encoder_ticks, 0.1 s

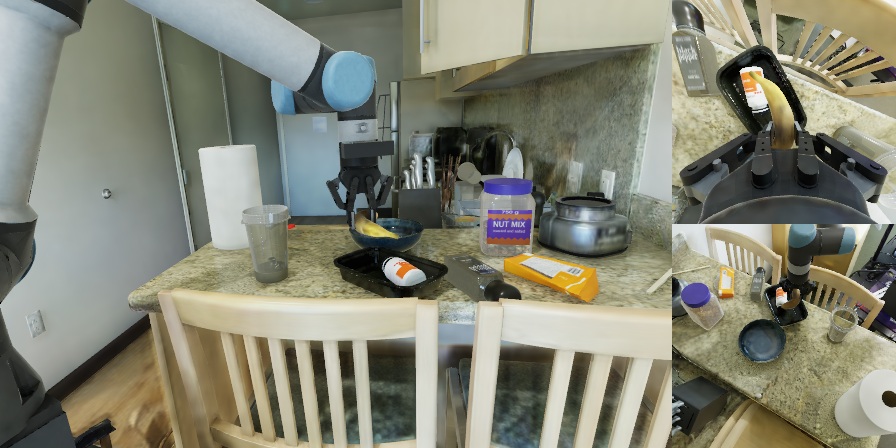R joints -216 -68 95 -118 -90 104, 572 -247 136, 0 0 -100, -65 76 0, 30. Camera -104 -578 331, 84 48 -26, 49 -87 -6
-406,1279,3132,709,1021,3233,30

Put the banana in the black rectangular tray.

-405,1289,3140,693,1021,3248,30
